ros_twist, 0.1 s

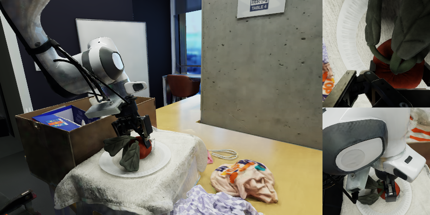R 619 -27 187, 10 -26 -96, 0 96 -26, 67. Camera 173 -404 481, 81 52 -27, 53 -85 -4

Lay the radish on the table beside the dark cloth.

twist: {linear: {x: -0.011, y: -0.003, z: 0.112}, angular: {x: 0.00, y: 0.00, z: 0.00}}
gripper: {position: 0.027}
